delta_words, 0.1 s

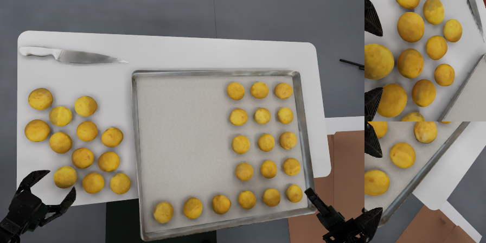R 659 733 -168, 35 87 36, 72 0 -69, 83. L -190 802 -87, 36 77 52, 82 0 -57, 84. Camera 857, 22 97 12, 97 -23 0

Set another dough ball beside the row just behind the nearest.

R right 0 open 1 L right 1 down 20 away 1 tipaway 0 close 1
